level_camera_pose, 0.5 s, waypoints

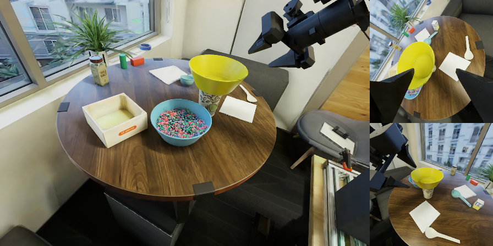R 232 175 486, -47 74 48, 88 43 21, 86. Camera 396, 6 67 74, 100 -9 0
R558544372453574548588543521086

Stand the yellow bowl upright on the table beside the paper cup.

R554550376453573549588543521025
